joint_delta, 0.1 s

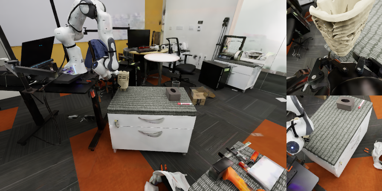R joints -9 43 3 -143 118 139 8, 349 87 75, 29 60 -75, 73 -64 -23, 88. Camera 817 -1062 598, -15 87 -47, 99 17 0

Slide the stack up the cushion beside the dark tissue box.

R513528504529512501500499
